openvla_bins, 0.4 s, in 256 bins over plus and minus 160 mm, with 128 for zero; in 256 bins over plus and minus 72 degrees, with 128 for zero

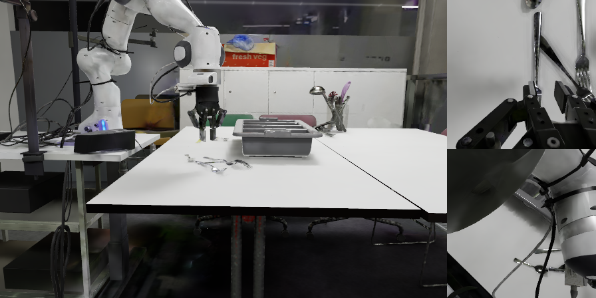R -51 -39 1086, 0 98 19, 88 -9 47, 29. Camera 266, 0 -98 -18

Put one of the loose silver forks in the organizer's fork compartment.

128 166 134 128 128 128 85
